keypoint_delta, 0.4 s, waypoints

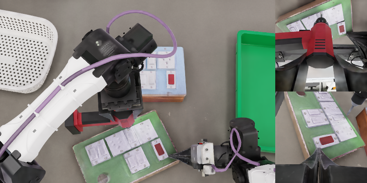R 109 899 200, -98 20 4, -2 -28 96, 0. L -20 756 268, 8 99 7, 99 -8 10, 44. Camera 962, 2 92 39, 100 -2 0

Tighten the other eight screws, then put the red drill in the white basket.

R507512491503514506504517507 L503512501454505496541497504
